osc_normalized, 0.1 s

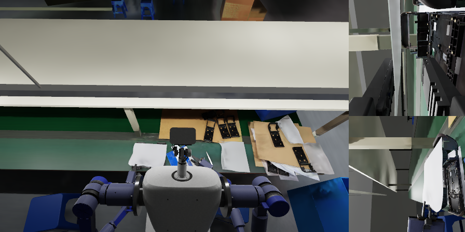R 292 -102 159, 58 81 -2, -1 -2 -100, 81. L 258 334 62, 99 -12 -9, -9 1 -100, 17. Camera -94 32 1398, 52 0 -85, 1 -100 0

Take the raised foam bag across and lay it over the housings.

[0.000, 0.000, 0.000, 0.000, 0.000, 0.000, -1.00, -0.036, 0.004, -0.006, 0.000, 0.000, 0.000, 0.59]
